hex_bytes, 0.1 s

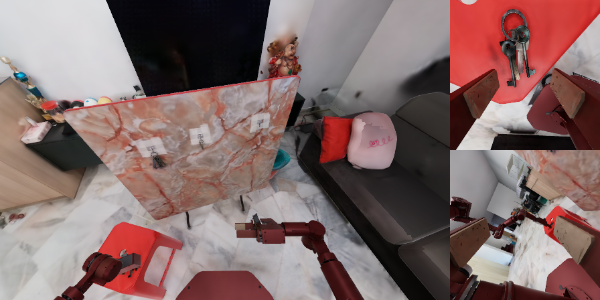R 54 614 146, -100 1 -1, 0 87 50, 74. L -452 937 53, 1 100 0, 93 0 36, 60. Base. Camera 975, 0 76 66, 100 0 0

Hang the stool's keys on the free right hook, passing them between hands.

80080080080080080000080A7F48118068017F8360800800800
